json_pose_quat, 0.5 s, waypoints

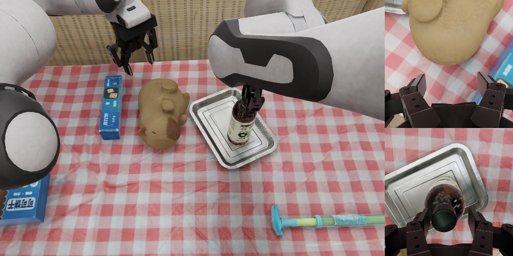R 592 -125 189, -2 -1 -100, -100 -9 2, 46. L 740 167 136, -18 -15 -97, -66 75 1, 62. Camera 152 -11 775, 52 2 -85, 5 -100 0
{"right": {"position": [0.592, -0.125, 0.189], "rotation": [0.011, 0.739, -0.674, -0.004], "gripper": 0.046}, "left": {"position": [0.740, 0.167, 0.136], "rotation": [0.109, 0.353, -0.929, 0.037], "gripper": 0.062}}

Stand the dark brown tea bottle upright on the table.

{"right": {"position": [0.596, -0.122, 0.186], "rotation": [0.000, 0.737, -0.676, 0.000], "gripper": 0.000}, "left": {"position": [0.739, 0.168, 0.136], "rotation": [0.109, 0.352, -0.929, 0.039]}}
